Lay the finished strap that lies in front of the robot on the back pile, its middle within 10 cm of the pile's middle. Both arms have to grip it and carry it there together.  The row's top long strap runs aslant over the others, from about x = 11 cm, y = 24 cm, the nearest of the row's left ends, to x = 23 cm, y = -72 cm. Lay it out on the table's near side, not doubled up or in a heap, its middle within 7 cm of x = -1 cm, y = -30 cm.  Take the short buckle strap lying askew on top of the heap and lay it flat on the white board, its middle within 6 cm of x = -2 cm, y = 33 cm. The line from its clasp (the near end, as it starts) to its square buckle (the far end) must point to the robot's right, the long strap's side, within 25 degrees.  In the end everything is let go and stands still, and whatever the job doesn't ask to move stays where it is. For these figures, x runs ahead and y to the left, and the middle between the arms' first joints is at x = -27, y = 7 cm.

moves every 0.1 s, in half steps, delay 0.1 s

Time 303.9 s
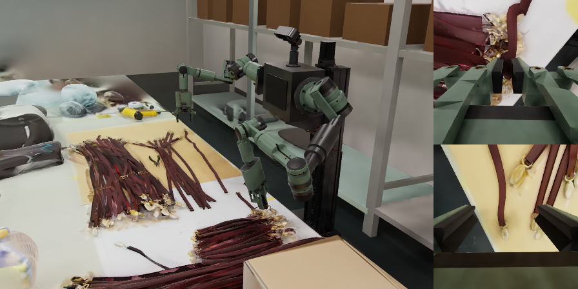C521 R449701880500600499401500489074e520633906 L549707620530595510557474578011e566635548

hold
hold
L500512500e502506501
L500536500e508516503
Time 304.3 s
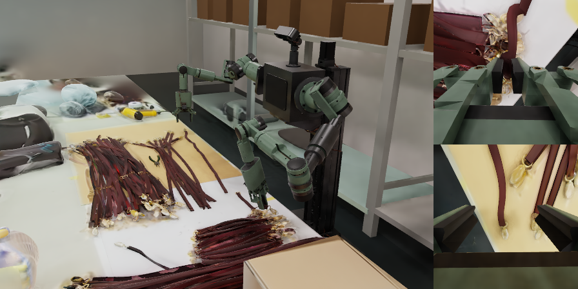C521 R449701880500600499401500489074e520633906 L549708620529595511558474577011e566636548

L502540501e509518504
L502522501e505510503
L500506500
hold
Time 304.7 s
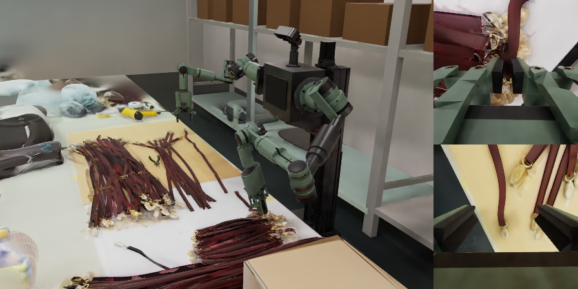C521 R449701880500600499401500489074e520633906 L549713621529595511558474577011e567638548

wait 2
L500500500500500500519
L500500500500500500519
L501500498500500500518
L500500500500500500506
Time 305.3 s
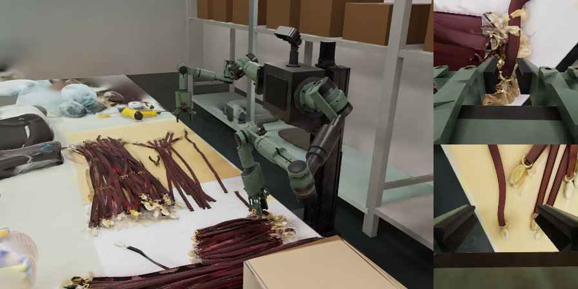C521 R449701880500600499401500489074e520633906 L549713621529595511558474577026e567638548

hold
hold
hold
L497470498
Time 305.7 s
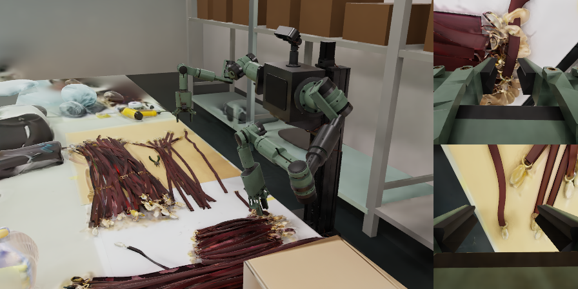C521 R449701880500600499401500489074e520633906 L549713621529595511558474577028e566637548

L491442496
L481426497499500502517
L478420497499500502517
L477426499500502500528
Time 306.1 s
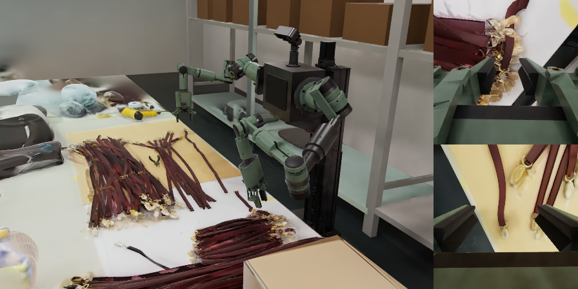C521 R449701880500600499401500489074e520633906 L546700620529595511557474578042e563632548

L477434499500500500518e473478508
L486462500500500500512e487494506
L496490502
hold
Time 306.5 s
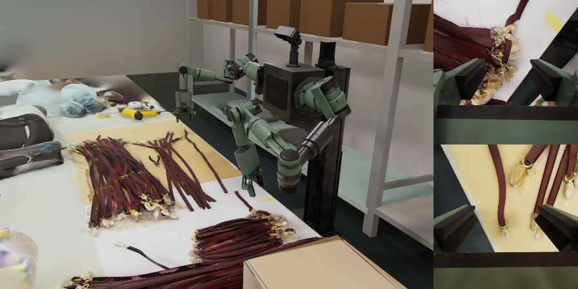C521 R449701880500600499401500489074e520633906 L543691620529595511557474578059e559628549

hold
hold
hold
hold
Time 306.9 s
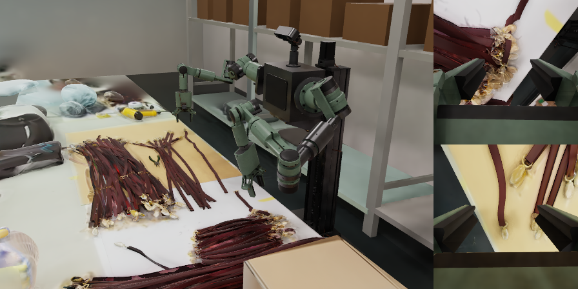C521 R449701880500600499401500489074e520633906 L543691620529595511557474578059e559629549

hold
hold
hold
hold
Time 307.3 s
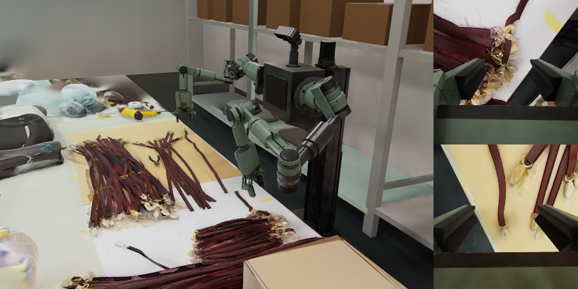C521 R449701880500600499401500489074e520633906 L543691620529595511558474578059e559629549

hold
hold
hold
hold
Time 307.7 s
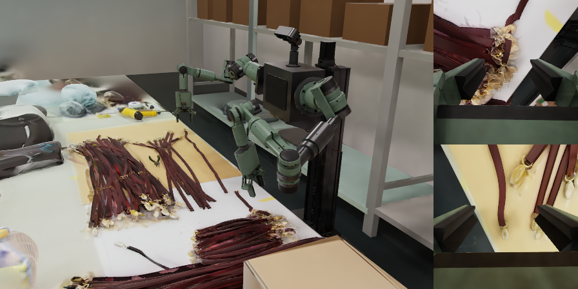C521 R449701880500600499401500489074e520633906 L543691620529595510558474578059e559629549

done
